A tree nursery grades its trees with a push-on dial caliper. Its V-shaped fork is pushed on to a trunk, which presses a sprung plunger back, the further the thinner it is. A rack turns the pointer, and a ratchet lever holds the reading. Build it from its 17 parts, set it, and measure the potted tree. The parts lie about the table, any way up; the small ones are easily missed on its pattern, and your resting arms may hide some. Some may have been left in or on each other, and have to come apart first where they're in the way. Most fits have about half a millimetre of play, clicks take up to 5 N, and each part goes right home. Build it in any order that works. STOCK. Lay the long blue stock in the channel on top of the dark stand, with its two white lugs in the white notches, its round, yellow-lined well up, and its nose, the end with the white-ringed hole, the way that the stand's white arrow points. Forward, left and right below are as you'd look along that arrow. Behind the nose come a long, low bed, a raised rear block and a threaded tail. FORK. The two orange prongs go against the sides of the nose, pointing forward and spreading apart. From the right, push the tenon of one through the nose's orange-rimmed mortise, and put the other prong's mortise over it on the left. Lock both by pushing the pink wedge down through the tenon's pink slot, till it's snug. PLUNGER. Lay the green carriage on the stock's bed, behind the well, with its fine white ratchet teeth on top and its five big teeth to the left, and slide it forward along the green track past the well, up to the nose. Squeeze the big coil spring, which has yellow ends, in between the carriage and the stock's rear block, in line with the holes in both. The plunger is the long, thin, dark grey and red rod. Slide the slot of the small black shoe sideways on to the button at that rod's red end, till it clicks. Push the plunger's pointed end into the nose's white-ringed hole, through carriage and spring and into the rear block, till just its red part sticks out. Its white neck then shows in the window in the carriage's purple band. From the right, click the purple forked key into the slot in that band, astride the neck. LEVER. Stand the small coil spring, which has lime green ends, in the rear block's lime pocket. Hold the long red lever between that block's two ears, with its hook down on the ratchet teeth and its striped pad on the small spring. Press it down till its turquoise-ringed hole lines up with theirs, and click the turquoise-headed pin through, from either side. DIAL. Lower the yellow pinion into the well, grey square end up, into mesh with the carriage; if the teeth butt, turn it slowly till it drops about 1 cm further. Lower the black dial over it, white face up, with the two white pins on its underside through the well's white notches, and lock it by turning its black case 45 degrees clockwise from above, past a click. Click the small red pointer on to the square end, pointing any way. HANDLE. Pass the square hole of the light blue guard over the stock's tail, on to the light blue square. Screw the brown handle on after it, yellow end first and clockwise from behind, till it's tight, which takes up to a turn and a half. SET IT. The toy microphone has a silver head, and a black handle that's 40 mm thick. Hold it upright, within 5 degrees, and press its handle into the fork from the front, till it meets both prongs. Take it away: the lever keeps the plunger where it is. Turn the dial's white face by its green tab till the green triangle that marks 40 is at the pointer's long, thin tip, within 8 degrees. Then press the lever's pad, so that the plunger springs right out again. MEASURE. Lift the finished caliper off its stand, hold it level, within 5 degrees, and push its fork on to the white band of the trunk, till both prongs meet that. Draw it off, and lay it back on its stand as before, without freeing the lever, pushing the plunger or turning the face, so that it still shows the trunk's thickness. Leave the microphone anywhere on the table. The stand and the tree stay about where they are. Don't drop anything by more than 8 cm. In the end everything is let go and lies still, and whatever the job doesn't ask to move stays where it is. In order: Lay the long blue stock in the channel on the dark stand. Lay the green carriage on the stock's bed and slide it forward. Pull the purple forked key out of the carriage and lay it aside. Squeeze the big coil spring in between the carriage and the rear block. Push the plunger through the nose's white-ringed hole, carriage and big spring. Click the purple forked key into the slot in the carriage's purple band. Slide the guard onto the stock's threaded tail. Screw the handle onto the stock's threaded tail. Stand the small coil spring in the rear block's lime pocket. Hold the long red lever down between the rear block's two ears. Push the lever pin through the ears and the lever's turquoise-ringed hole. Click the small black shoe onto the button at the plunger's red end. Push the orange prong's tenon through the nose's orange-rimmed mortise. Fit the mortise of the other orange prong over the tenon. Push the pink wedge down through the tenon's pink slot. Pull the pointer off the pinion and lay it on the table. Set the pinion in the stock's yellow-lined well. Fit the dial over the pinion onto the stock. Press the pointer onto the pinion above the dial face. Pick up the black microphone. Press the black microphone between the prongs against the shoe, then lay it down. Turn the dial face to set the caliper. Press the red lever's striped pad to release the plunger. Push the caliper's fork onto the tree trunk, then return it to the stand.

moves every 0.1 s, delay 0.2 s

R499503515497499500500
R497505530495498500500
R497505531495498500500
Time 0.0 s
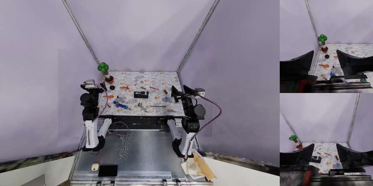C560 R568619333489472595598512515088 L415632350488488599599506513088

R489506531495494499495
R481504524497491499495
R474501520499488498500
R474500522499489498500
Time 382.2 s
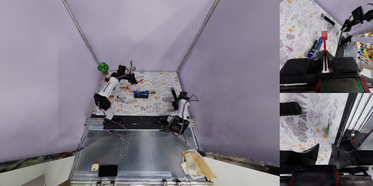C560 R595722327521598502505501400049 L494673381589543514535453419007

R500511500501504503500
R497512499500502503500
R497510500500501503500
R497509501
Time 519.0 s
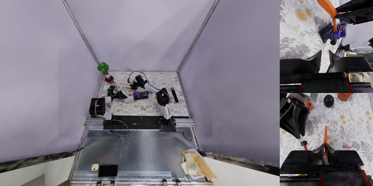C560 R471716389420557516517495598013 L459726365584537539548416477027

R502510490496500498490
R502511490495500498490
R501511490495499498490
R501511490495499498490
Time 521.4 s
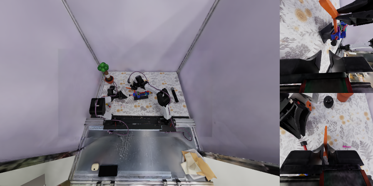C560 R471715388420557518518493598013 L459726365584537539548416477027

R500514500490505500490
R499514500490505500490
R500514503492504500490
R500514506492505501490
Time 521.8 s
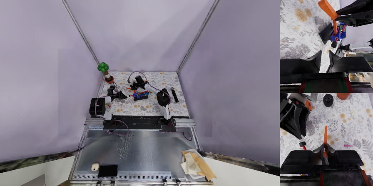C560 R471716387421558518520497598013 L459726365584537539548416477027

R500514507492505501490
R499514507492505501490
R499514507493504501490
R499514506493503501490
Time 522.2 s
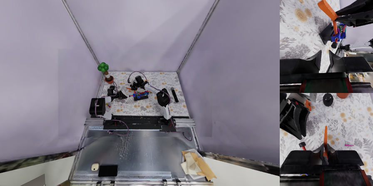C560 R472716387421558519522498598013 L459726365584537539548416477027

R499513505493503501490
R499513505494503501490
R499513505494503500490
R499513505494503500490
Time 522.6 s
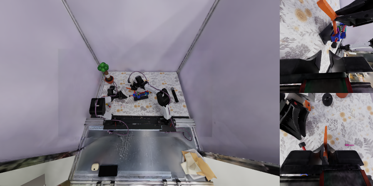C560 R472716388421558519523499597013 L459726365584537539548416477027

R499513505494503501490
R499513505494502501490
R499513505494502501490
R498513505494502501490
R498513505494502501490
R499513505494502500490
R498513505494502501490
R498512504495502501490
R497510503495502501490
R498510502495502501490
R499509501496502501490
R499509499496502501490
R499509498496502501490
R499508496496502501490
R499507494496502500490
R500506493496501500490
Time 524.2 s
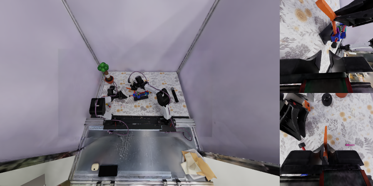C560 R471717388421558520524500597013 L459726365584537539548416477027

R500505491496501500490
R500505491496501500490
R500506491496501499490
R500506492495501499490
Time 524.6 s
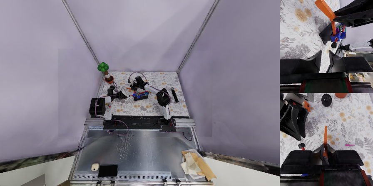C560 R471717388420557521525499597013 L459726365584537539548416477027

R499507493495501499490
R499507493495500499490
R499507493495500499490
R500507493495500499490
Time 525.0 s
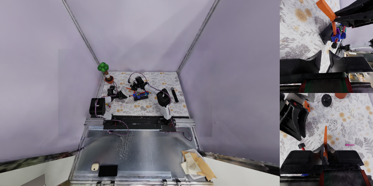C560 R471717387420557522525499597013 L459726365584537539548416477027

R499507492495500499490
R499507492495500499490
R499507493495500499490
R499507493495500499490
R500507493495500499490
R499507493495500499490
R499508493495500499490
R499509493495500499490
R498509494495500499490
R498510494495499499490
R497510494495499499490
R497511494495499499490
R497512495495499499490
R496513495495499499490
R495513495495499499490
R495514496496498499490
R495515496496498499490
R494516497496498498490
R494516496496498498490
R494515496496498498490
R495515496496498499490
R494515496495498499490
R495515496495498499490
R495515496495498499490
R495515496495498499490
R494515496495498499490
R495515496495498499490
R495515496495498499490
R495515496495498499490
R495515496495498499490
R495515496495498499490
R495515496495498499490
R494516495495498499490
R495516494495498499490
R495516494495498499490
R495517493494498498490
R496518492494498498490
R496519492494498496490
R496519492494498495490
R494518493494498495490
R493516494495498496490
R493514496495498500490
R493511498496498503490
R495512497495498504490
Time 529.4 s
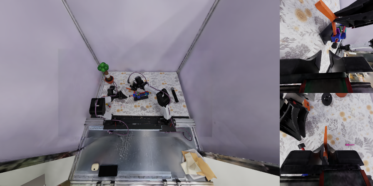C560 R471717387422559521525498597013 L459726365584537539548416477027

R497513495494498505490
R499515494493498504490
R502515493492499502490
R502514494494499499490
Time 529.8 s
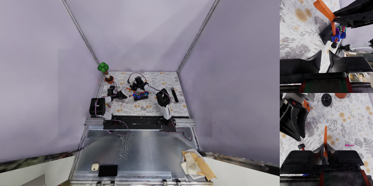C560 R470718387421557522525498597013 L459726365584537539548416477027

R503512499496500497490
R502510500496500497490
R500508501497499498490
R500508501497500498490
R500508502497500498490
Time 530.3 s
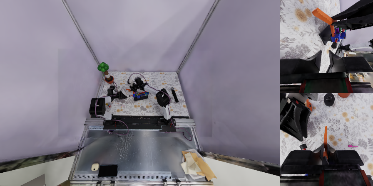C560 R470719385420557519524501597013 L459726365584537539548416477027

R501508503497500498490
R501508503498500498490
R501508503
R501508504
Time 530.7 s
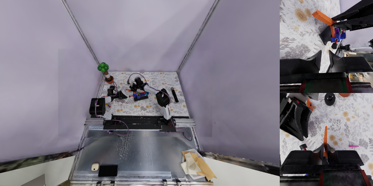C560 R470719384420558518523501597013 L459726365584537539548416477027

R501508504
R500508504
R500507504
R501507504
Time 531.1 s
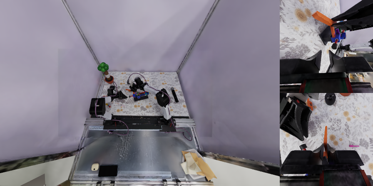C560 R470719384421558518523502597013 L459726365584537539548416477027

R501507503
R501507503
R501506502
R501506502
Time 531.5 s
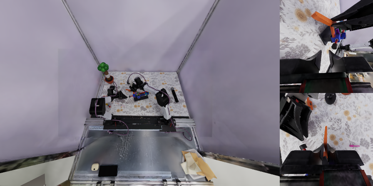C560 R470720384421559517523503597013 L459726365584537539548416477027

R502506502
R502506503
R501506502
R501506502
R502506502
R502506502
R501506502
R501506502
R502504502
R502503502
R502502501501501500490
R502502500
R503501499
R503500497502501500490
R503500497
R504500497
R504500497
R504500497
R504500497
R504500497
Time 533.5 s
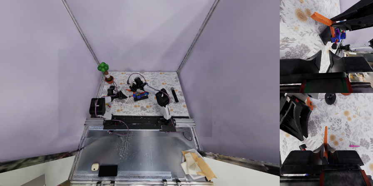C560 R469720384421558517523502597013 L459726365584537539548416477027

R504500497
R504500497
R504500497
R504500497
R504500497
R504500497
R504500497
R503498498501501501490
R503498499502501502490
R503498499502501503490
R503498498502501503490
R504500497501501503490
R504501496500501503490
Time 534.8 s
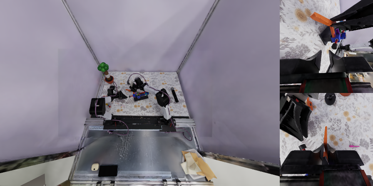C560 R469720384420557518523501597013 L459726365584537539548416477027

R504501496
R504501495
R504500495
R504500495
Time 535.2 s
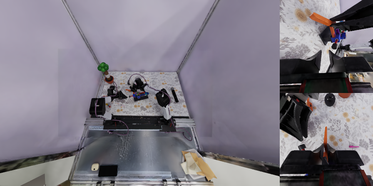C560 R469720384419555519523500597013 L459726365584537539548416477027

R504499495
R504499495
R504499495
R504499495
R504499495
R504499495
R504499495
R504499495
R504499495
R504500497 L500487494496501502495
R504500499 L501475488493501503495
R504500501 L500460490496502504491
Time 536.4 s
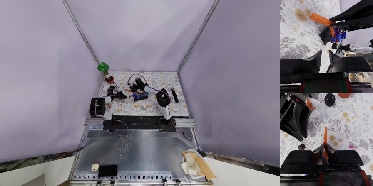C560 R469720384419555519523500597013 L459726365584537539548416477027

R504500502499500500490 L499453496501501505494
R503500504 L499456497501501506500
R503500504 L500475496498501505500
R502499506 L500475496498501505494
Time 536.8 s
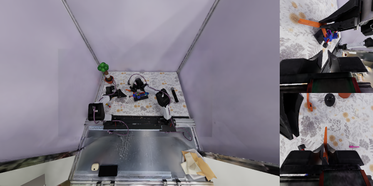C560 R469720384419555519523500597013 L459713363584538539550417475018

R503500507 L501472497499501505494
R503500509 L501461498502501506500
R503499509 L501467499504501505500
R504500509501501499490 L501467499504501505500
